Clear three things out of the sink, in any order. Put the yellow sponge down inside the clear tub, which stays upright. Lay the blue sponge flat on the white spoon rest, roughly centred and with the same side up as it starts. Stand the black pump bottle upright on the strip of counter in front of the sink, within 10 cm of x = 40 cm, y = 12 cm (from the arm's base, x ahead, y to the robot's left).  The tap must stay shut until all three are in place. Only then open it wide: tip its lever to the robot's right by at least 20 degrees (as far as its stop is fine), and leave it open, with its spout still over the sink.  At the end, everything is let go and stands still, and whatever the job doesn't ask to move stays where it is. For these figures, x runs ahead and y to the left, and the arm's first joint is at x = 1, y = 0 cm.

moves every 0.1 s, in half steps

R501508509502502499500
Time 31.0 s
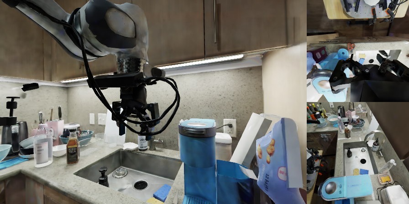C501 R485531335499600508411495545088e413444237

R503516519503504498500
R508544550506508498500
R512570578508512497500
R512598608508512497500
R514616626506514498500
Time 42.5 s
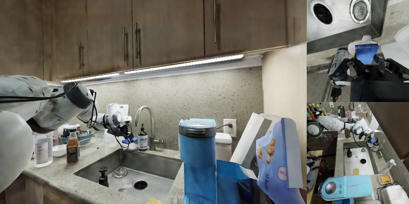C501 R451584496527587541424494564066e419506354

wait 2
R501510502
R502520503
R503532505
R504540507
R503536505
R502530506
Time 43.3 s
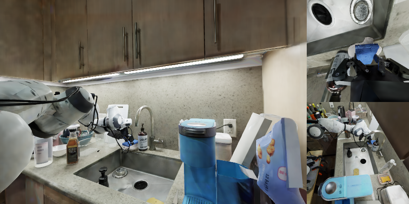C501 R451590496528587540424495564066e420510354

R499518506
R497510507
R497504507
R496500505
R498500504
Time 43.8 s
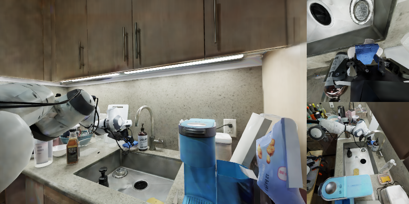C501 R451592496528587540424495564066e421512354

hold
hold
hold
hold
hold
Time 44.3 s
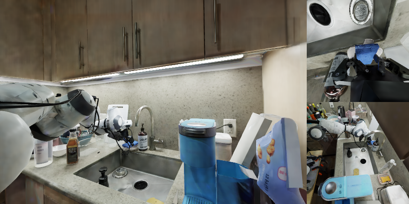C501 R451592496528587540424495564066e421512354

R499498503500502500523
R499498503500502500523
R500500500500500500523
R501502497498500501515
R501504497498500501505
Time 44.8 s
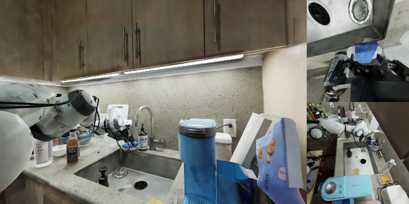C501 R451591497528587541424494565089e421513354

hold
hold
hold
hold
hold
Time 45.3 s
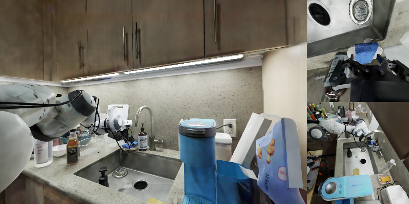C501 R451592496527587540424494565089e421513354

hold
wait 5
R498486497
R497474495
R492452488500502500500
R489432483501504502500
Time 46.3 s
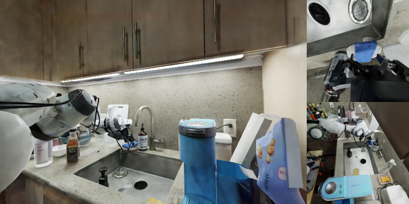C501 R451589497527587541424493565089e421511354

R486436459506516506500
R484450434509528511500
R483474395512540516500
R483492362513548520500
R495510328512552523500
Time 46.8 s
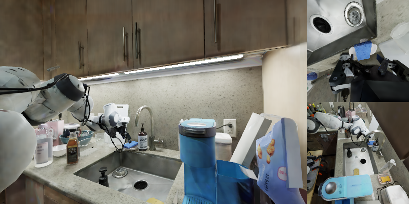C501 R447584490528586542437483575089e412497350

R504518305510554527500
R526528291508556531500
R541534286504556533500
R559540291501556535500
R567546301499556539500
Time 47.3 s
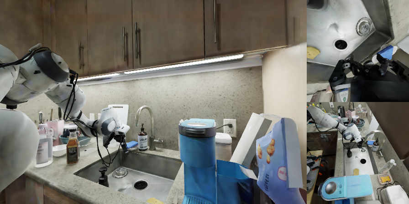C501 R453593461525590536468473591089e405481343

R577550316497554540500
R584552330495554541500
R594550345494552539500
R599548354491550539500
R599548358489548538500
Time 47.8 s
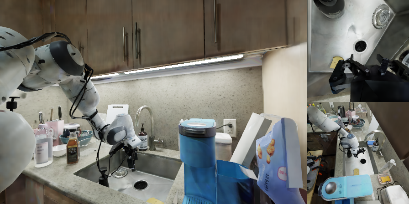C501 R472606435513596524507475597089e419474342

R595550359487546539500
R590550362486546537500
R584550364486544537500
R571544377487540532500
R560540390488536526500
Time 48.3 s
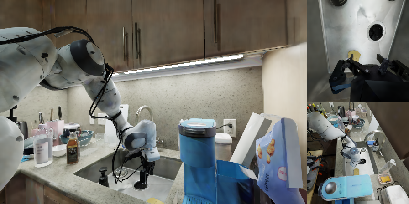C501 R492617414497599513538489592089e436474343

R546536409490530521500
R534534424492526517500
R522528441494520513500
R516524454495516510500
R508516469496512505500
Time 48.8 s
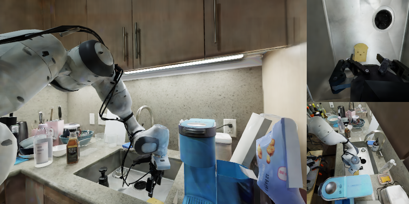C501 R499621404489599509549497587089e443475343

R502510477498510504500
R496508483498508501500
R496506483498508501500
R496506483498508501500
R498506482498508501500
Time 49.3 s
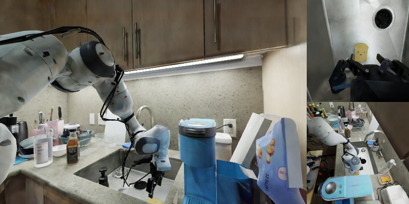C501 R499622404488599509550498587089e444476343

R500504481498508501500
R500502481
R500500486
R501496490
R501494494
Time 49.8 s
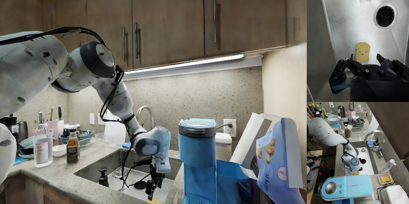C501 R499623401487599509552499585089e444476343

R502494499
R500492500
R498494501
R498494501
R497494499
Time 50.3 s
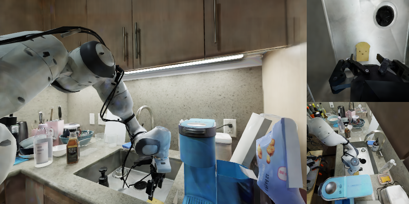C501 R499623401487599509552499585089e444476343

R497496499
hold
hold
hold
hold
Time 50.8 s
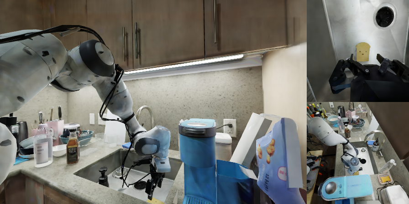C501 R499622401487599509552499585089e444475343

hold
hold
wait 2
R500514500
R498528501
R495552503
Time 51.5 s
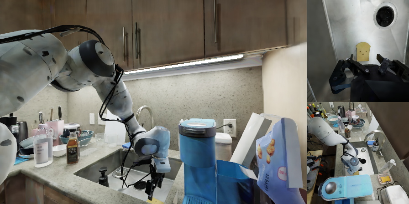C501 R499623401488599509553499585089e444476343

R492574505
R493586507
R500588512
R506574517
R510560520
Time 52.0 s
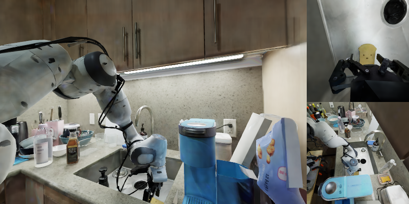C501 R496634399489599507554500584089e444482346

R513544520504496502500
R511534521506496501500
R510526520506496501500
R509522518504496502500
R508520516504496502500
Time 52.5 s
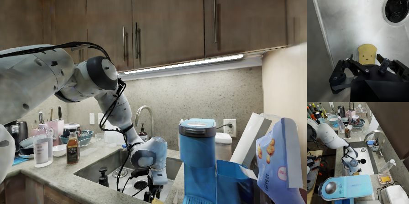C501 R496636400489599507554499584089e445485347

R507520515504496502500
R506518513
R505514508
R503508505
hold
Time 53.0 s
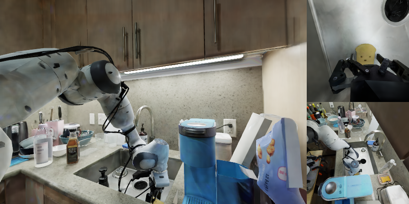C501 R498639402488599509552499585089e447487348

R496498500
R496496500
R496496498
R498496497
R498496497
R498496497
R498496497
R498496497
R498496497
R498496497
R498496497
R498496497
R498496497
R498496497
R498496497
R498496497
R499496498
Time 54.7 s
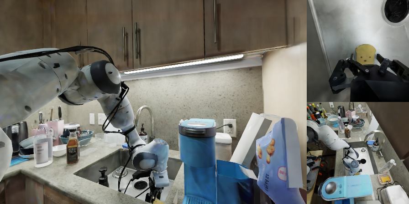C501 R497639402488599509552499585089e447487348

hold
hold
hold
hold
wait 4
R500502500500500500460
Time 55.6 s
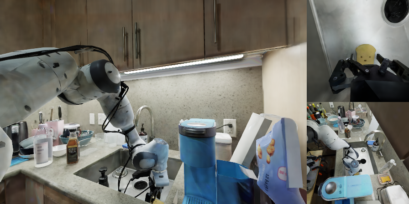C501 R497638402488599509552499585087e447487348

R500502500500500500460
R500502500500500500460
R500502500500500500460
R500502500500500500460
R500502500500500500460
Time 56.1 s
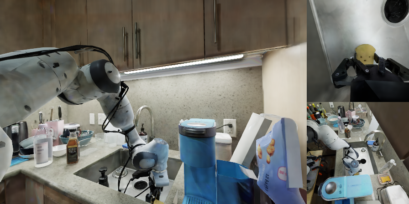C501 R497638402488599509552499585067e446486348

R500502500500500500460
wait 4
R500488500
R500476500
R495448503
R489422505502498499490
R459396521506496498490
R430382535508494497490
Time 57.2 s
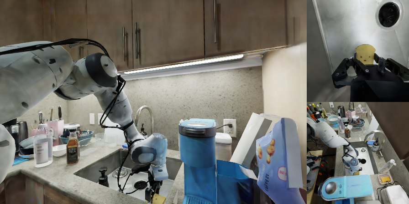C501 R496630405490599512551495586067e443481346

R399376550510494496490
R381378562508494495490
R372384567507494493490
R372392570507496493490
R377398571507496493490
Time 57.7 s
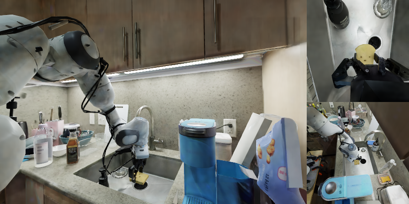C501 R472610420490598518546488588067e431467339

R383400573507496493490
R386402575507498496490
R387402579505498497490
R386404585504498500490
R384404590
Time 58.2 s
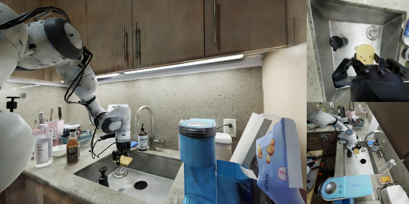C501 R447593435490597523542483589067e420461333

R380410591499498503490
R378412592498498504490
R377418593495498503490
R375424594495498503490
R374436597
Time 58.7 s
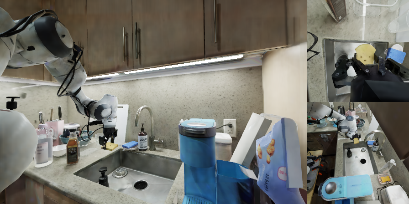C501 R421576451485596523540484590067e414461332

R372450601494498499490
R368466601493500497490
R363476602493500497490
R365488598495500496490
R370496594
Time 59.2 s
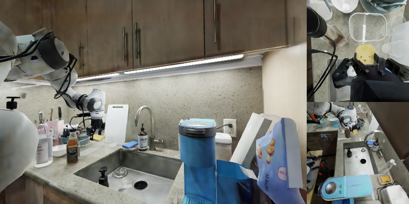C501 R393567465482596521538487592067e407470337

R389504583498500494490
R405508575498502494490
R427510561500502493490
R443508553500502493490
R460508542501504494490
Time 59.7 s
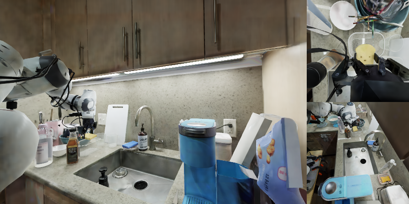C501 R375567474482596521536486592067e402483343

R472506534500504496490
R488504526500504496490
R498502520
R506500517500504496490
R511500514498504497490
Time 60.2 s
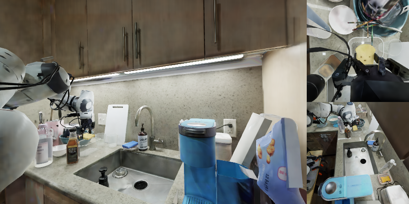C501 R371568476483596522536485592067e402487345

R510500512498504497490
R509502511498504497490
R505500511
R499496510
R495494508
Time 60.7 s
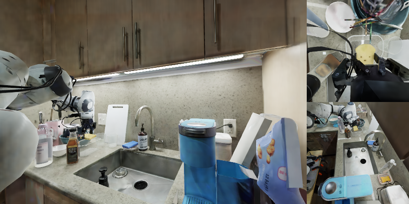C501 R374569477485597521537486592067e403490346

R493494504
R496496500
hold
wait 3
R497502499500500504490
R492506503499500510490
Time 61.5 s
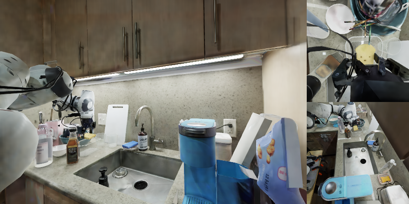C501 R373568478484596521538486592067e404491346

R484516508501498523490
R476524515501496535490
R472540523504494543490
R472554530507494545490
R474570531509494537490
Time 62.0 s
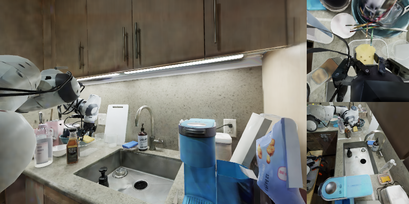C501 R369574478465592518539496592067e408494349

R475578528509494530490
R477578524510496520490
R479574523510498512490
R482560521510498508490
R485548517509498506490
